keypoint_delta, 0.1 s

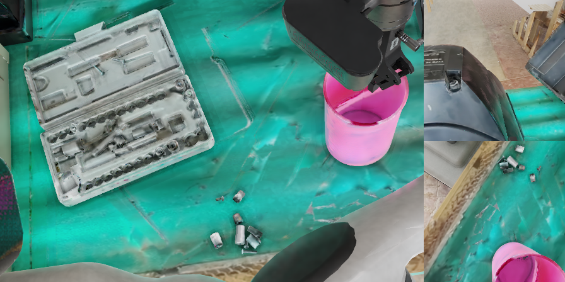R 98 663 355, 0 100 0, -65 0 76, 13. L -475 482 507, 4 57 82, 100 0 -6, 62. Camera 850, -12 91 39, 99 13 0

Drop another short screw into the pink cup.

R499499500508500490491500510
